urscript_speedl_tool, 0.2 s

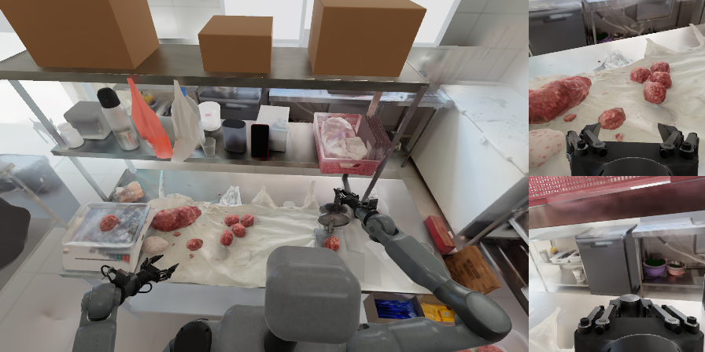R 365 870 761, -29 33 90, 96 14 25, 26. L -385 953 436, 36 56 74, 90 1 -44, 83. Camera 1145, 1 72 70, 100 -1 0

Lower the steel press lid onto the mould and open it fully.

speedl(in_tool([-0.003, 0.045, 0.098, -0.44, -0.06, 0.17]), a=5) # right
rq_move(255) # right
speedl(in_tool([0.000, 0.000, 0.000, 0.00, 0.00, 0.00]), a=5) # left
rq_move(16) # left
